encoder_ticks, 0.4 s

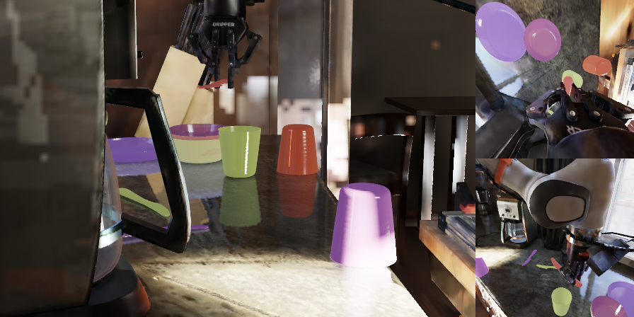R joints 7 1 -38 -121 3 124 -111, 477 -272 166, 3 1 -100, -98 20 -2, 21. Camera 479 1007 271, -2 -98 -19, -100 2 0
2133,2055,1617,667,2085,3454,782,21

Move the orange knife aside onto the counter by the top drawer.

2113,2251,1655,804,2201,3459,609,0
